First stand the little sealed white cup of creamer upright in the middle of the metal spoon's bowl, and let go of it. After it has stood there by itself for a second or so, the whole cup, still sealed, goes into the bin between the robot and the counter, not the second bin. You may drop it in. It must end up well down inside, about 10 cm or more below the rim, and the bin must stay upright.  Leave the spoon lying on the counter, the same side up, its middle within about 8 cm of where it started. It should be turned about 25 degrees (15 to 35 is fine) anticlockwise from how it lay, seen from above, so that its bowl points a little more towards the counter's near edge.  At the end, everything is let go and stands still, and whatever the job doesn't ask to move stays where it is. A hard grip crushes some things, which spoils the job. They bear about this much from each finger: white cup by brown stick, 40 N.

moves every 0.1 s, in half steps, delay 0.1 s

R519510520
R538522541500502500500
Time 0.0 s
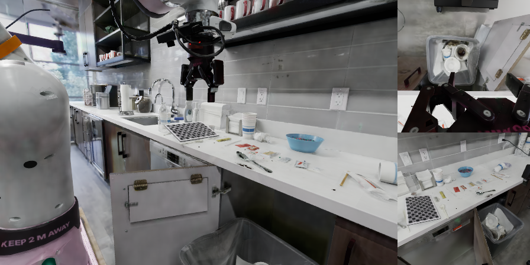C512 R502512387501600500435501576087e409431311

R546524548
R557530561498504501500
R563532569499506503500
R569534577501508502500
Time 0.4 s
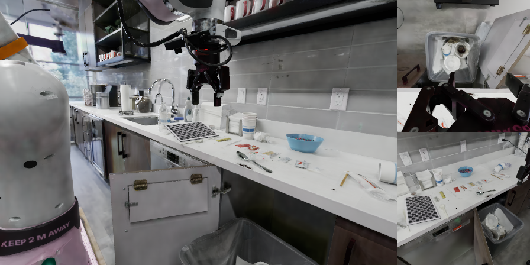C512 R507516392502600500435501576087e416429316

R553526563501506502500
R554526565501506502468
R556526568501506502468
R562528576501508502470
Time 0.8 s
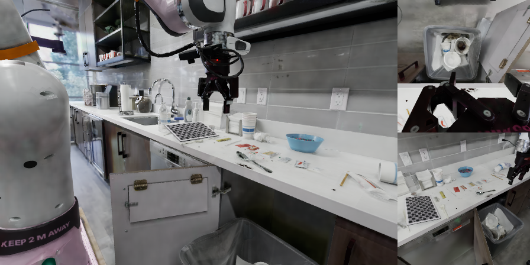C512 R516521400501600499436501577080e426427325

R551522562501506502480
R552526566501506502490
R556528568503506501500
R564530575503508501500
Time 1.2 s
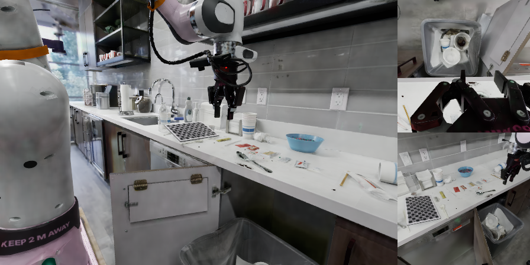C512 R522524407501600499437501578055e434426331

R551524562503506501500
R552528566501506502500
R557528570501506502500
R563530578501508502500
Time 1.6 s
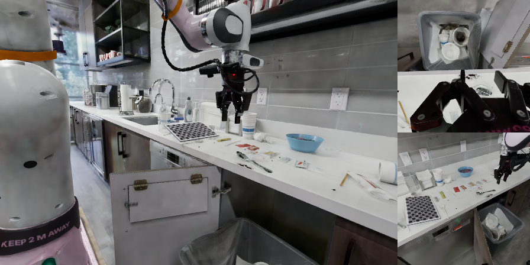C512 R529528414501600499438501579055e442428339

R552524564503506501500
R555528566503506501500
R559530569503506501500
R562532576503508501500
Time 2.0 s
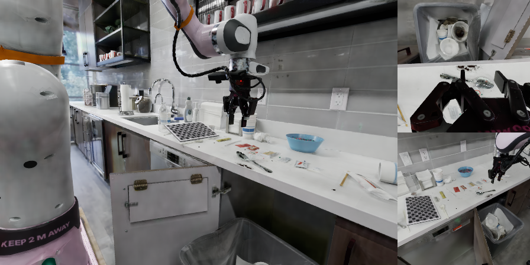C512 R538533423501600499440501580055e452431347

R550526565500506500500
R552532566501506502500
R556536568500508500500
R559538569500508500500
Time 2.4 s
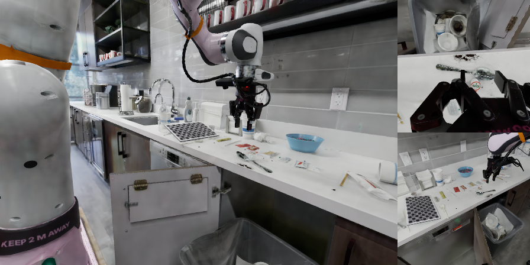C512 R545537431501600500441500581055e460436354

R559544569500508500500
R554546565498506501500
R549544558
R540534545
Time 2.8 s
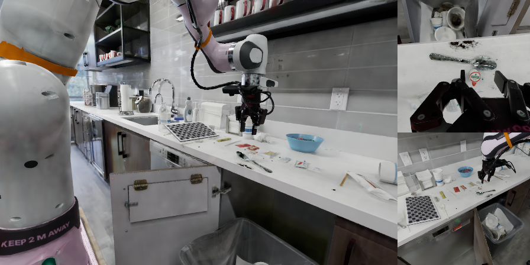C512 R553543439501600501443500582055e467443361

R531528536498506501500
R525522528
R520518522
R514516520
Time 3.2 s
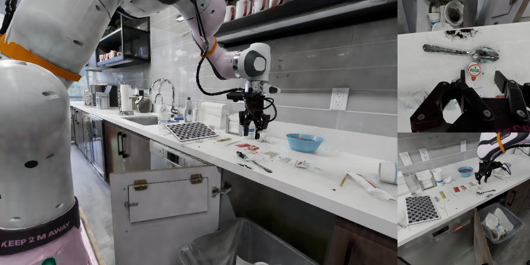C512 R557548444501600501444500583055e472448365

R511514517
R509514513
R509514513
R508514512
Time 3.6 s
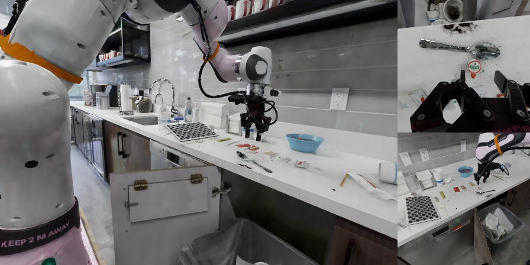C512 R559551447501600501444499583055e474451367

R507510510
R504504507
hold
hold
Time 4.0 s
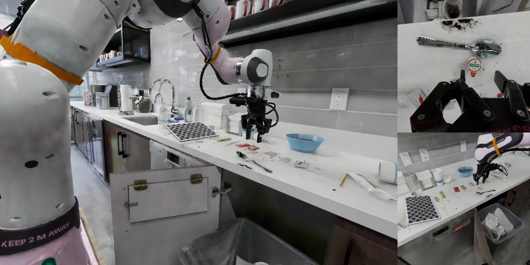C512 R561552448501600501444499583055e475453368

R496498500
R495498498
R497500499
hold
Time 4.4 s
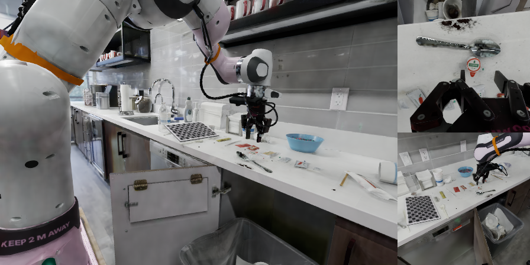C512 R560552448500600501445499583055e475453369

hold
R503502496
R503500496
hold
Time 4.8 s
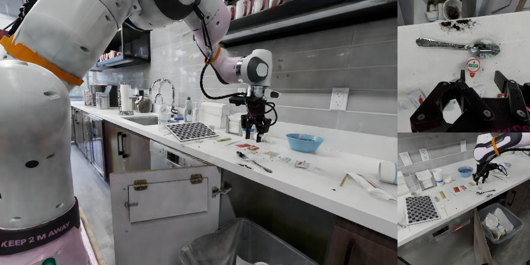C512 R560552448500600500445500584055e476453369

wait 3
R502522499
R504542498
R504544498
R505550502
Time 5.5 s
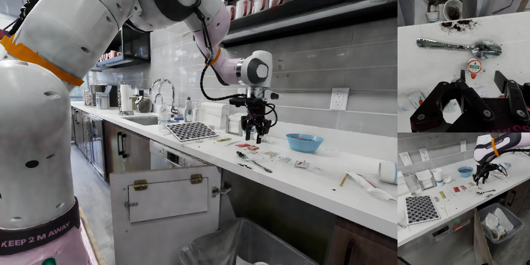C512 R560554448499600499445500584055e476454370

R509548505
R509540505
R509538505
R507532505
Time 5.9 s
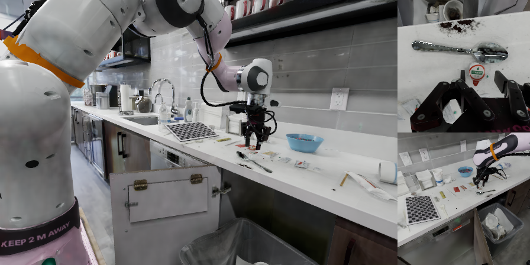C512 R560560447498600498446501584055e478457371

R506528504
R506524504
R504524504
R504524503
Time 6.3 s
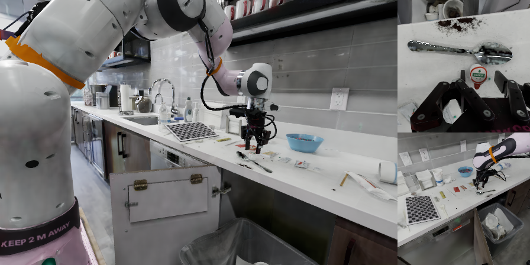C512 R561565448498600498446501584055e479458372

R504524503
R504520503
R503514501
R503508501
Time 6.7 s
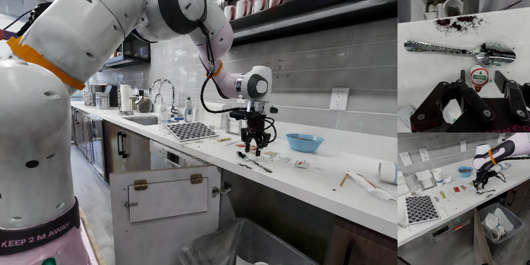C512 R561567448498600498446501584055e479459372

R503504501
R503504501
R503504501
hold
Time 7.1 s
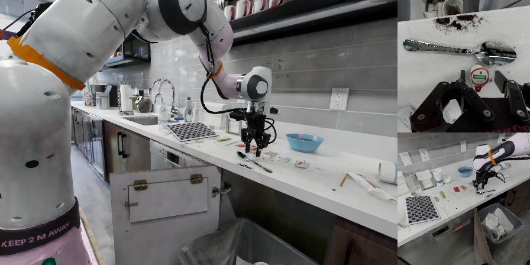C512 R561567448499600498446501584055e479460372

hold
R498498496
R496494497
R496492497
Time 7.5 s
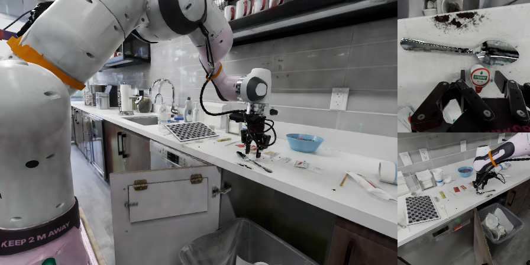C512 R562569448500600500446500584055e479459372

R496492497
R496496497
R499498498
hold
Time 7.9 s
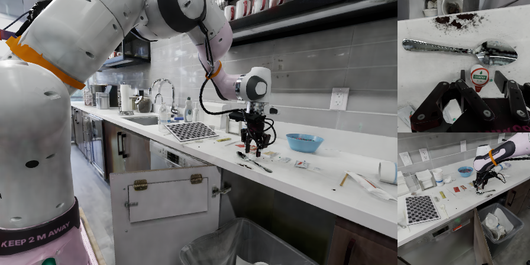C512 R561568448500600500446500584055e479459372

hold
hold
R500502500501500502469
R500502500501500502469
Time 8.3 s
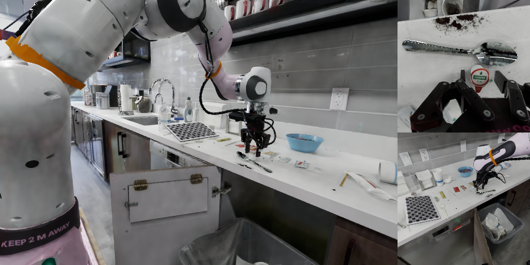C512 R561568448500600500446500584054e479458372

R500502500501500502472
R500502500501500502482
R501502502501500502491
hold
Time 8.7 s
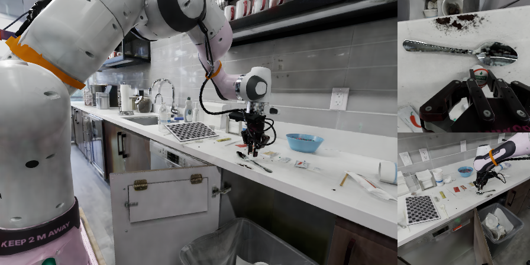C512 R561568448500600500446500584025e479458372

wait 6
R499486503501508502500
R499472503500514500500
R499464503500530500500
R498460501498544501500
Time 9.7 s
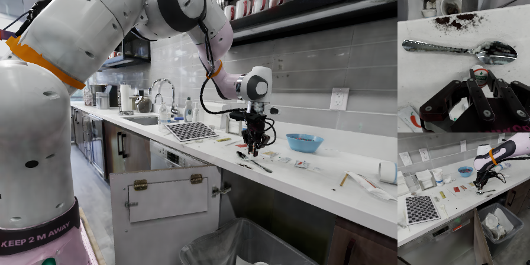C512 R562567448500600501448499585025e479458372

R496458497497554499500
R496458496496560500500
R495460494496562500500
R491460495496562500500
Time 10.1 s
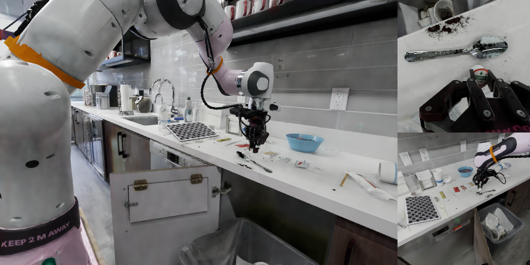C512 R562564448499600502465498594025e478458371

R491462495496562497500
R491462495495562498500
R486462494495562498500
R483464493496562500500
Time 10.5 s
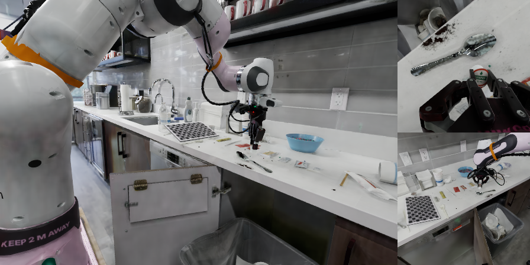C512 R562559449499600502497498600025e476456372

R480466492497562499500
R477468489497562499500
R471476486496562500500
R465484484496562500500
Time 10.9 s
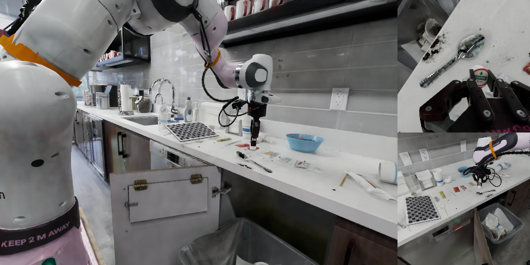C512 R561556449499600502525498597025e474455372

R461490484496564500500
R461494484496564500500
R463498485497564499500
R468500485498562496500
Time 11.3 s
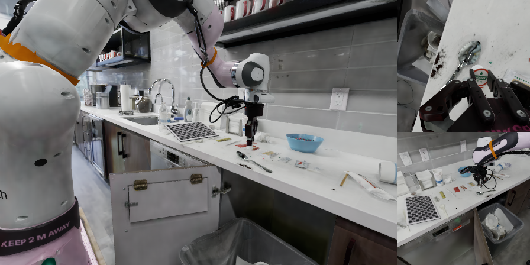C512 R557556448498600500551501586025e471453372

R476498487498546496500
R481500489500544496500
R482502491500544496500
R485502492502542495500
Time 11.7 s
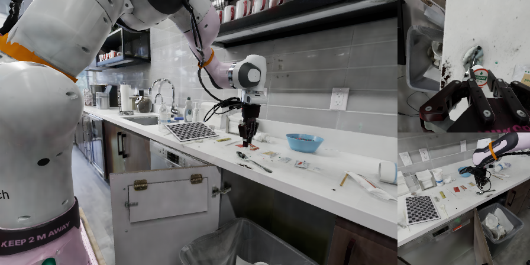C512 R554558447498600499569502572025e469452373

R486504494500544496500
R487504495500546496500
R488502495500542496500
R492498497502530495500
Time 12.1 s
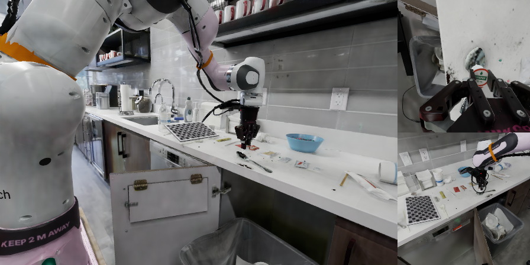C512 R553560446497600499581503558025e468451373

R495496498502520495500
R496492497502512495500
R496490497502510495500
R496490497502508495500
